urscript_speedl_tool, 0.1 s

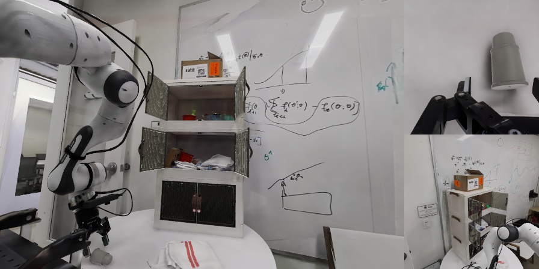R -385 381 667, 48 87 -13, -29 1 -96, 74. Camera 415, 0 -10 99, 100 -3 0

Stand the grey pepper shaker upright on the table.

speedl(in_tool([0.035, 0.005, 0.009, -0.02, -0.84, -0.03]), a=5)
rq_move(40)
